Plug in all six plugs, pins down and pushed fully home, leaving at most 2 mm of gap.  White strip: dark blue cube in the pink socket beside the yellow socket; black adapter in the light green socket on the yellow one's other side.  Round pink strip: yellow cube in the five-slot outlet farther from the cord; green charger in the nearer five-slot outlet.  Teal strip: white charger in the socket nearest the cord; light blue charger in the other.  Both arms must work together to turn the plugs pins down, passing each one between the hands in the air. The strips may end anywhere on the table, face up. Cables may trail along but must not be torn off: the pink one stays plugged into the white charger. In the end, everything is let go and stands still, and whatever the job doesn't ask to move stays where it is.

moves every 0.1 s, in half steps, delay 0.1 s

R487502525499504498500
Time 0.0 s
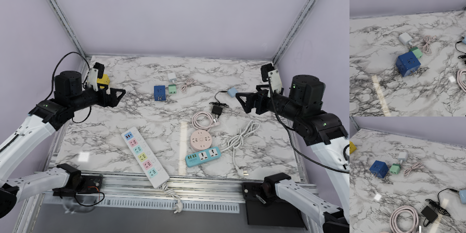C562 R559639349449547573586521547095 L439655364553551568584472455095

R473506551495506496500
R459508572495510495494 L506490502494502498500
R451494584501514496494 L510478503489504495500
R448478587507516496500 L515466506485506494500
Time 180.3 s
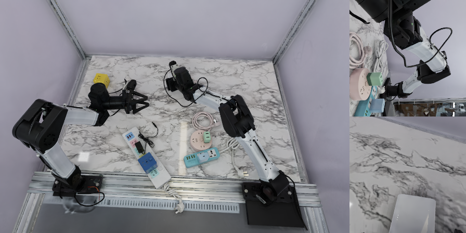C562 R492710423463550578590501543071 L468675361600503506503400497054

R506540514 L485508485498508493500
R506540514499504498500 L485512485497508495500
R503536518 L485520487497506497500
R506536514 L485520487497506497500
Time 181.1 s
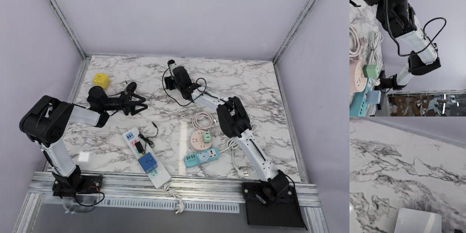C562 R490711426462548579591502543071 L466676360600498501498400500054

R514534502 L491514495
R514534502 L493512496
R510530501 L495508496
R506520500
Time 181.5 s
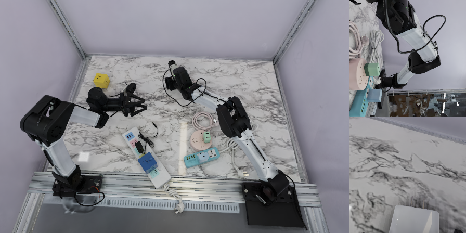C562 R491713427463549579591502542071 L465677359600498501498400501054

R502508499
hold
R501506498
R501504498
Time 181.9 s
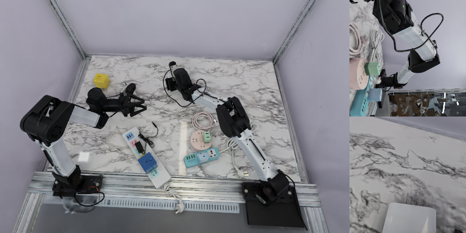C562 R492715427464549579591501541071 L465677359600498500498400500054

R501504496
R501504496
R501504498
hold
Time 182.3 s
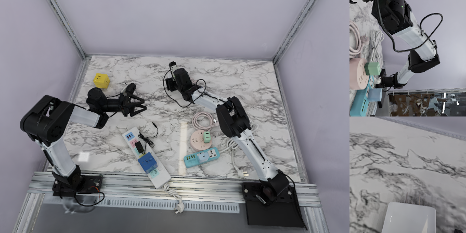C562 R492715427464549580591501541071 L465677359600498500498400500054

hold
hold
R501502498499500498460
R499502498499500498460
R499502498499500498460
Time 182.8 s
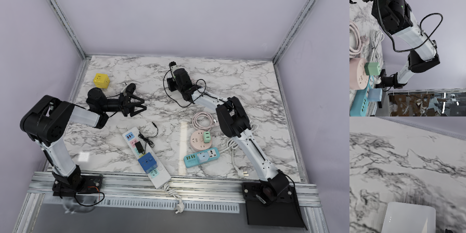C562 R492715427464549579591501541050 L465677359600498500498400500054

R499500498498500499460
R499500498498500499460
R501500498498500499460
R499480498 L502500501
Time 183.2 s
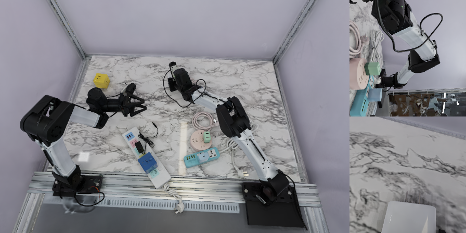C562 R492715427464549579591501541045 L465677359600498500498400500054

R501460498 L502500501498498499500
R498432491 L504500501
R498404485500498500490 L506500500498496501500
R497376481 L508498500
R497378489505498504490 L508498500
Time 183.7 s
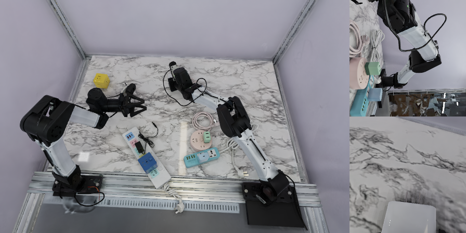C562 R493715425466554577591500540045 L465678359600498501498400501054

R482362476512496508490 L511494499500494500500
R470356460516494511490 L513492499500492500500
R460350443516494511490 L513492497500492500500
R459358460518494511490 L513488497502494501500
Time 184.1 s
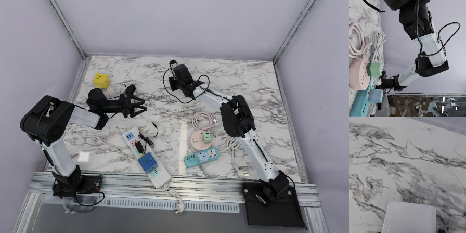C562 R494709421467559574591499541045 L465679359600499503499400504054

R466368480519496514490 L511484499
R472378473519496514490 L513482499504494499500
R478386454515496513490 L516482496504494499500
R475376435515496513490 L518484495504494499500
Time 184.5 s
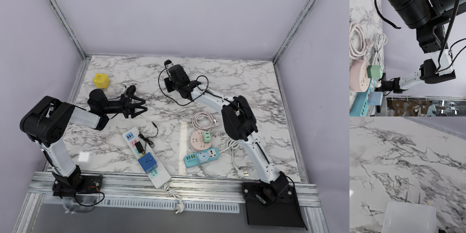C562 R489703414465559573590498544045 L466679359600500505500400506054

R470368452520496516490 L516482496504496499500
R466368472522496519490 L511482499504496499500
R472376467522496519490 L515482500504496499500
R482388451518496516490 L519482497504496499500
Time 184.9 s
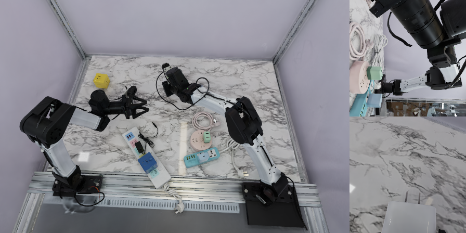C562 R486697405463559572588498547045 L467680359600501507500400507054

R482388432517494515490 L524482496504494499500
R475378449522494519490 L521480498506496500500
R468368443523494523490 L521480500507496498500
R476374439523494523490 L521480500507496498500
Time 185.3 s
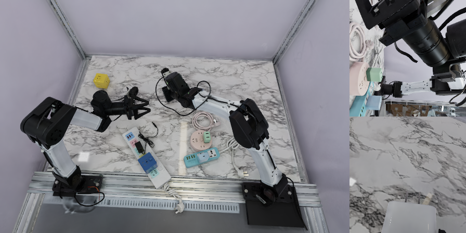C562 R486695395463561570587496550045 L469680358600501508501400508054

R485384427519494520490 L525478501507496498500
R486390448519496520490 L523478500507498498500
R484388446521496522490 L522478502507498498500
R490394441521496522490 L524476505509498498500
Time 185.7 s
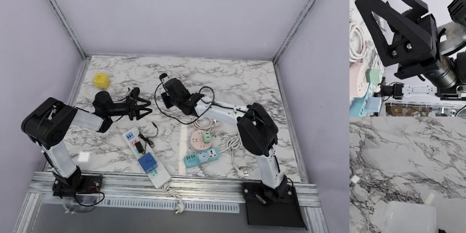C562 R486690383460561568585496553045 L471680358600502509501400509054

R500404425519494520490 L527476506509498498500
R493404444519496520490 L526474505509498496500
R492400448521496522490 L524472509509498496500
R496404455518496524490 L522472510511498497500
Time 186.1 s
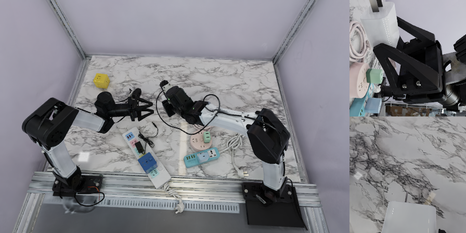C562 R487689372459562567583495556045 L473681357600503509502400510054

R505418452517496521490 L522472510511498497500
R502420455517496521490 L521472508509500496500
R493418465517498521490 L521474508509500496500
R490420476517498521490 L519474507509500496500
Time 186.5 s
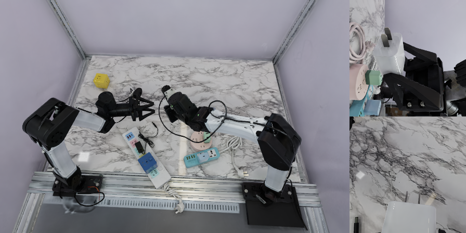C562 R490686364456561567581495558045 L474680357599503510502400509054

R490424483517500521490 L519474507509500496500
R496432486515500521490 L517476507509500496500
R496432486515500521490 L517476507509500496500
R494430486515498521490 L517476507509500496500
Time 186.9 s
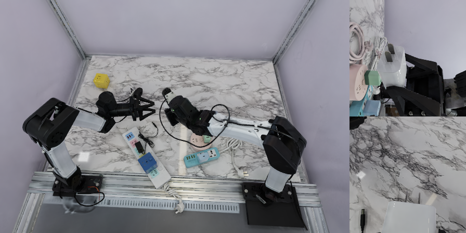C562 R490685360456560567581495558045 L475680357599503510502400509054

R491428487515498521490 L517476507509500496500
R492428485514498523490 L515480506509500496500
R490430491514500523490 L507488504
R489432495515500521490 L501496502
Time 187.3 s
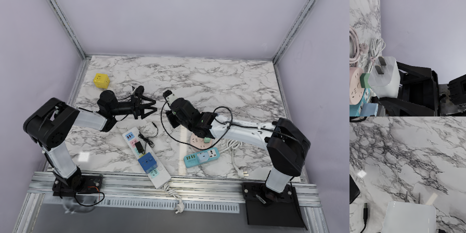C562 R491685357455560566580495559045 L477678358600501509500400506054

R487432501515500521490
R487434503515500521490
R487434503515500521490
R487434503515500521490
